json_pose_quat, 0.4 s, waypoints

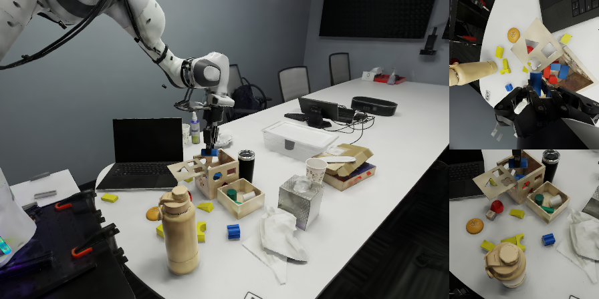R 620 27 208, -27 -16 -95, 76 57 -31, 29. Camera 124 -655 630, 57 69 -44, 76 -64 -1
{"arm": {"position": [0.620, 0.027, 0.208], "rotation": [0.089, -0.444, -0.881, 0.133], "gripper": 0.029}}

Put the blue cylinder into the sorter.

{"arm": {"position": [0.662, 0.060, 0.187], "rotation": [0.085, -0.456, -0.871, 0.164], "gripper": 0.000}}
